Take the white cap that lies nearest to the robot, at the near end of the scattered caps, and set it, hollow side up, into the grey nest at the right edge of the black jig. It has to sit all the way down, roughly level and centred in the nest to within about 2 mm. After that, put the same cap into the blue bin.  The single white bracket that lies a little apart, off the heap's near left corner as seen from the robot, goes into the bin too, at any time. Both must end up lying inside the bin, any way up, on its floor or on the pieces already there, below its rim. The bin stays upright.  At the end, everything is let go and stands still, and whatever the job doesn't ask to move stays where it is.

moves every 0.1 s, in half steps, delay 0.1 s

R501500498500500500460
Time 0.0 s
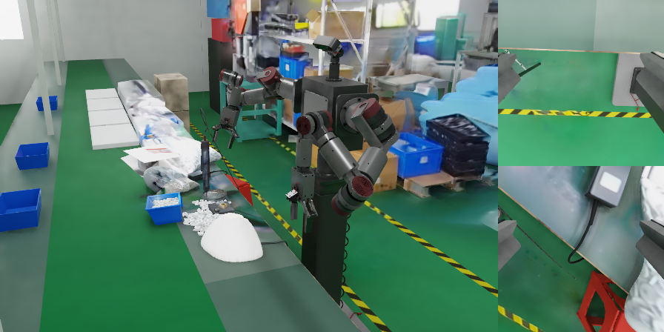C520 R465680809473596489414481548082e483636865 L542679588500600500463500593083e581633562

R501498496500500500460
R501496498500500500463e495486509
R499498497500500500482e498486512
R496498501500500500495
hold
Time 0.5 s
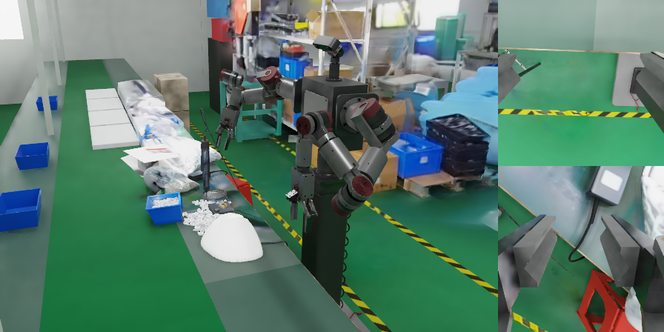C520 R466680809473596490414481548035e483635865 L542679588500600500463500593083e581633562

hold
R503500486498494499500e496504492
R511502446496478501500e487518466
R523504400492458504500e477536428
R537498360487442508500e474546395
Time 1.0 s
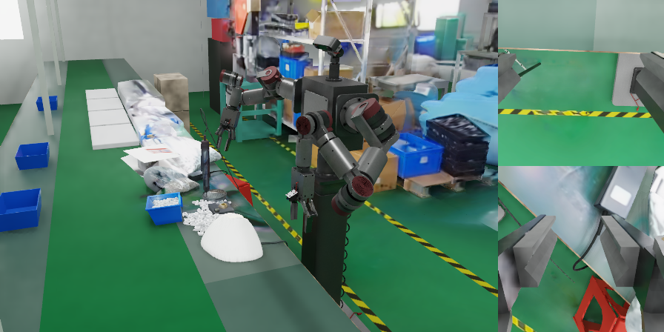C520 R467681802474595484409482538035e481637860 L542679588500600500463500593083e581633562

R557488335483434511500e476546370
R571476330485428514500e480536353
R579466339486428516500e489524352
R578462360485438518500e501512367
R567466395488452515500e507506396
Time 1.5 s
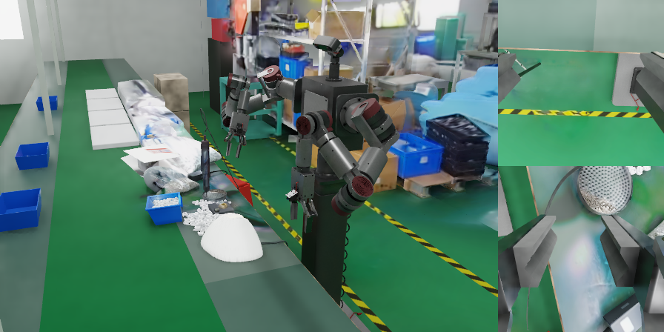C520 R483676762481589458406471481035e476646828 L542679588500600500463500593083e581633562

R546478438492470510500e506500436
R520490475497488503500e504500476
R505498493
hold
hold
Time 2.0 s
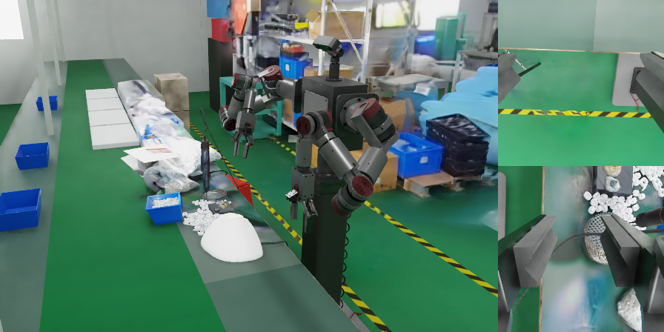C520 R491672750484586451413464466035e477647815 L542679588500600500463500593083e581633562

hold
R499500496498502499500e502502501
R497496484496508494500e505504493
R495492466492518487500e508508484
R494490451488526479500e515512476
R489492441488534474500e520516467
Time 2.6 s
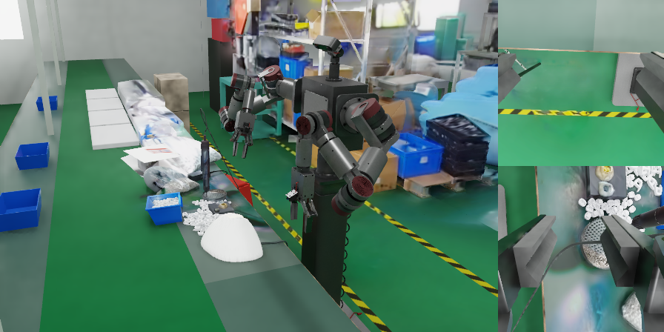C520 R489671745484585449408469477035e479648812 L542679588500600500463500593083e581633562

R483496434487542470500e525516460
R481502429489546466500e531518456
R476512430491550465500e536518451
R473524433496554464500e542518449
R473540439500556464500e546518448
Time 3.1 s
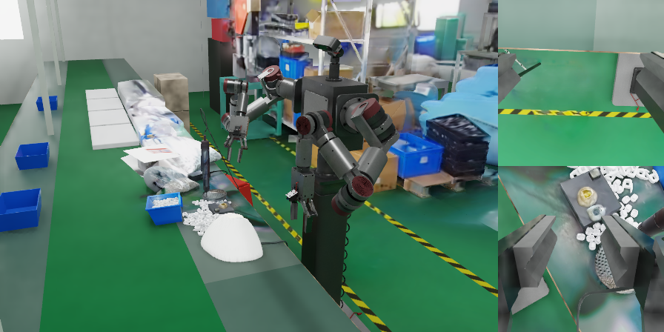C520 R484671730486583446402494517035e485652803 L542679588500600500463500593083e581633562

R476554447503558467500e552518451
R483566460508558471500e554516451
R489576471513554475500e555512452
R496582482516550478500e559510455
R505582493519546483500e557508459
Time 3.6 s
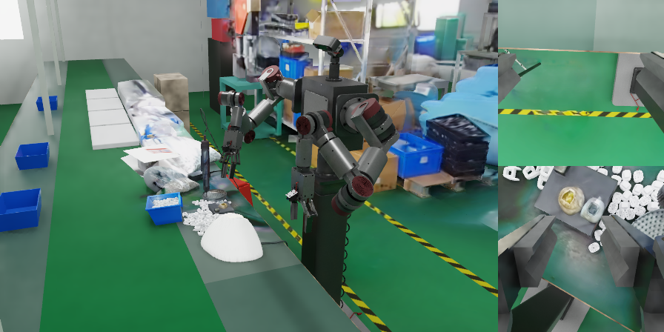C520 R476686718484590459428518567035e498656790 L542679588500600500463500593083e581633562

R511578504521542488500e556504463
R514572509522536493500e552502468
R517562512518530496500e548502473
R515550516517524500500e542500479
R515540516515520501500e534498482
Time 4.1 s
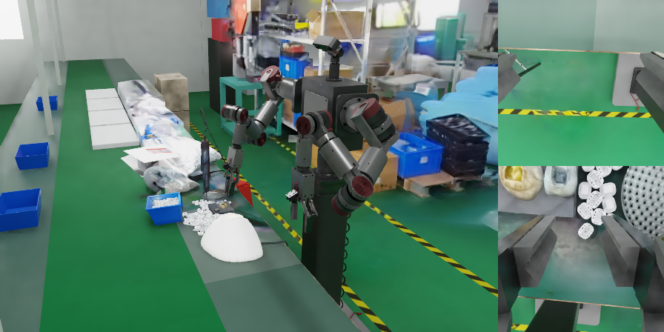C520 R478707720482597485463507592035e513658781 L542679588500600500463500593083e581633562

R511528510510514501500e524498487
R508516507506506500500e513498492
R504504501e506498496
hold
hold
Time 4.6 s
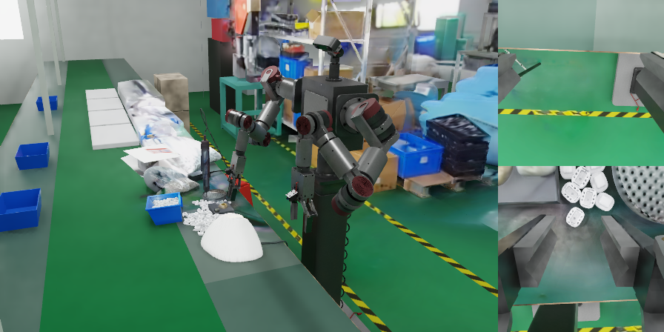C520 R480712722480598493471501596035e518658778 L542679588500600500463500593083e581633562

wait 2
R498512499e504502501
R496530494e509506505
R498534495e509506505
R501518498e506504502
R502504501
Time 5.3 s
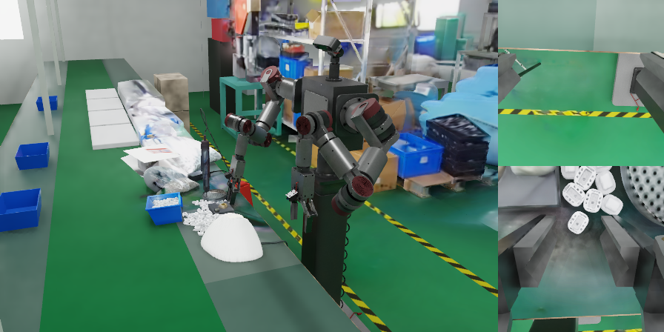C520 R480717721480598493471501596035e519658779 L542679588500600500463500593083e581633562

hold
hold
hold
R500500500500500500471
R500500500500500500471
R500500500500500500484
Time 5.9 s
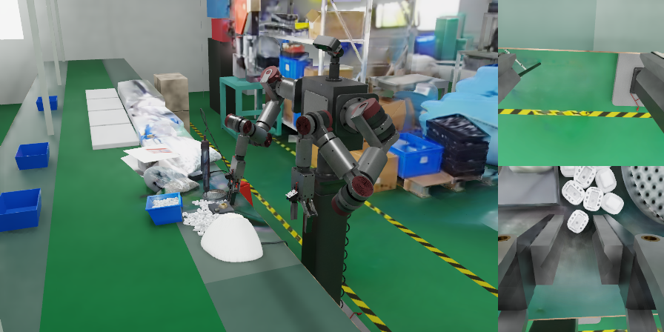C520 R480717722480598493471501596017e519659779 L542679588500600500463500593083e581633562

R500500500500500500494
R500500500500500500494
R500500500500500500494
R500486500
R500472500
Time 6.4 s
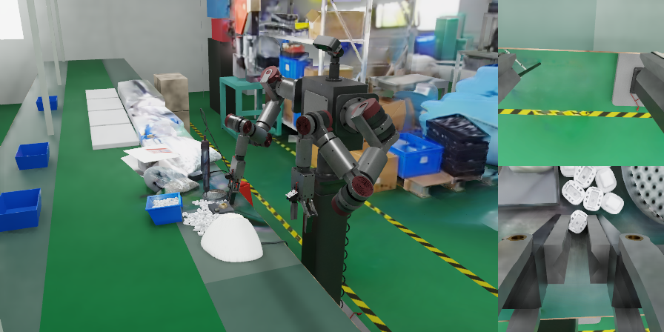C520 R480717722480598493471501596012e519659779 L542679588500600500463500593083e581633562

R499462497
R499458497e466484494
R488464487499488502490e453480496
R472472477501476503490
R470474472500474500490
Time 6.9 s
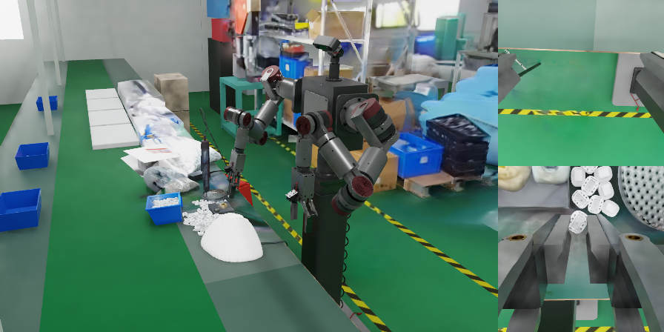C520 R479708720481598492465500594012e513655777 L542679588500600500463500593083e581633562

R470472470500474500490
R471472473499476502490
R472472471497476501490
R483484483500486500490
R493494495
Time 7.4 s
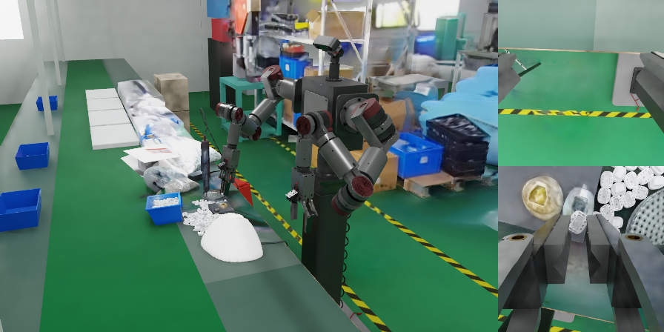C520 R473702713483598488444500583012e506648774 L542679588500600500463500593083e581633562

hold
hold
hold
R494514498e501506504
R487540493e499510510
R487544493e499512510
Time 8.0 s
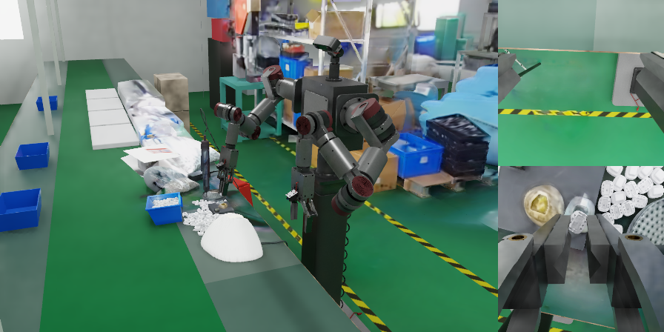C520 R471704712483598488443500582012e505647774 L542679588500600500463500593083e581633562

R494522500e500508506
R497504501
hold
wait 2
R500506500e501504504
R499514502e502508507
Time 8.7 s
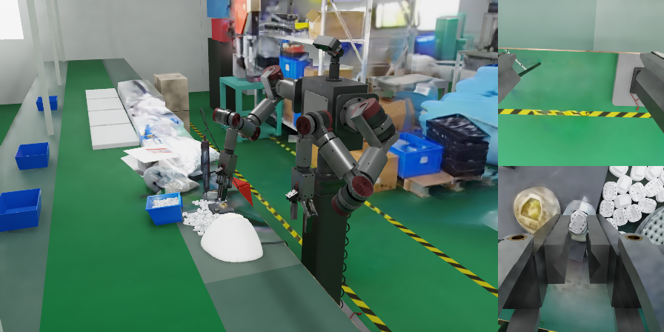C520 R470708711483598488443500582012e505648775 L542679588500600500463500593083e581633562

R499514502e502508507
R501508503e501506504
hold
hold
hold
